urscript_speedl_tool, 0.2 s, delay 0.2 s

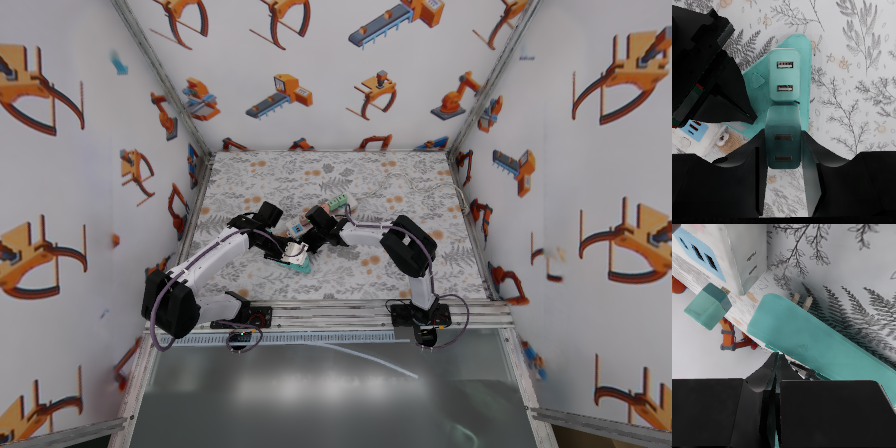R -139 891 395, -64 76 14, 53 56 -64, 0. L -163 850 347, 50 87 -2, -34 17 -93, 28. Camera 943, 1 87 48, 100 -1 0

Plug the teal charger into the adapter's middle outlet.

speedl(in_tool([0.000, 0.000, 0.000, 0.00, 0.00, 0.00]), a=5) # right
rq_move(255) # right
speedl(in_tool([0.000, -0.003, 0.003, 0.00, 0.00, 0.00]), a=5) # left
rq_move(255) # left
